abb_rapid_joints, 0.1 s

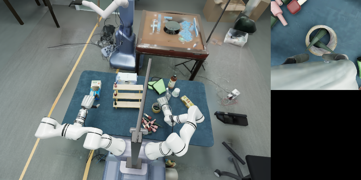R joints 56 -79 10 -103 -20 61 -63, 447 -209 92, 2 0 -100, 94 35 2, 31, tips -3 99 123, -12 128 142, -19 82 91, -37 86 78, -52 84 64. L joints -4 -45 -4 -124 89 85 17, 323 333 304, 46 -40 -79, 89 23 40, 43, tips -32 89 124, -30 125 156, -7 83 92, 3 93 75, 22 92 73. Camera -185 -1 1327, 54 4 -84, 10 -99 2
T_ROB_R: MoveAbsJ [55.9,-79.4,10.0,-102.7,-19.8,61.2,-62.9], vmax, fine, tool0;
T_ROB_R: g_MoveTo 30.7;
T_ROB_R: Set_thumb [-3.1,98.6,123.0];
T_ROB_R: Set_index [-11.9,127.7,142.5];
T_ROB_R: Set_middle [-18.7,81.8,90.6];
T_ROB_R: Set_ring [-37.4,86.1,78.0];
T_ROB_R: Set_little [-51.5,83.7,64.0];
T_ROB_L: MoveAbsJ [-4.4,-44.9,-3.7,-124.3,88.9,85.1,17.2], vmax, fine, tool0;
T_ROB_L: g_MoveTo 43.0;
T_ROB_L: Set_thumb [-31.8,88.7,124.4];
T_ROB_L: Set_index [-29.8,124.5,156.1];
T_ROB_L: Set_middle [-7.3,82.5,92.4];
T_ROB_L: Set_ring [2.7,92.8,75.0];
T_ROB_L: Set_little [21.6,92.4,72.7];

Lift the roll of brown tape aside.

T_ROB_R: MoveAbsJ [64.0,-81.5,12.1,-93.3,-13.9,52.2,-64.0], vmax, fine, tool0;
T_ROB_R: g_MoveTo 29.0;
T_ROB_R: Set_thumb [-3.3,98.0,123.8];
T_ROB_R: Set_index [-11.9,128.6,142.7];
T_ROB_L: g_MoveTo 40.9;
T_ROB_L: Set_thumb [-31.8,88.7,124.5];
T_ROB_L: Set_index [-29.9,124.7,156.1];
